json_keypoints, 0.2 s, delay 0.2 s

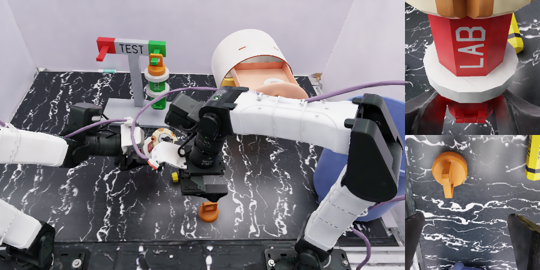R 154 -66 118, 2 18 -98, 99 14 4, 87. L 266 92 86, 24 -91 -35, -93 -11 -35, 46. Camera -254 -10 708, 69 -6 -72, -2 -100 6
{"right": {"points": [152.1, -87.7, 235.7, 101.5, -73.7, 115.4, 207.0, -58.4, 120.1]}, "left": {"points": [237.8, 200.7, 128.5, 235.6, 88.5, 74.5, 297.0, 95.6, 97.8]}}

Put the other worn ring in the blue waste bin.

{"right": {"points": [198.1, -113.0, 263.6, 154.3, -40.5, 163.0, 257.0, -22.8, 188.2]}, "left": {"points": [237.8, 200.7, 128.5, 257.0, 91.0, 82.7, 275.6, 93.1, 89.7]}}
